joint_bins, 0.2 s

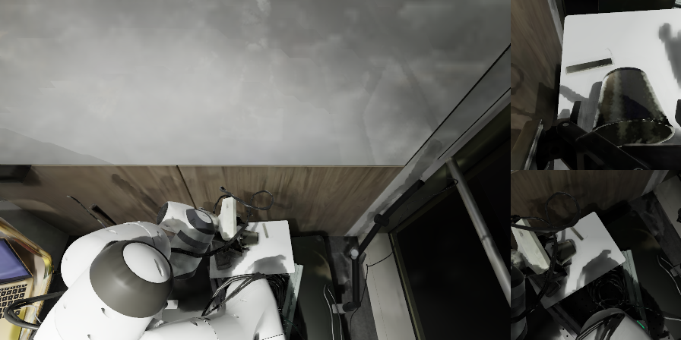R joints -79 -33 116 -157 -12 145 -47, 318 27 86, 1 -69 -73, -100 -3 1, 88. Camera -2 6 1054, 54 -1 -84, -2 -100 0

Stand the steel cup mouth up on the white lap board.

128 127 128 128 130 128 126 254
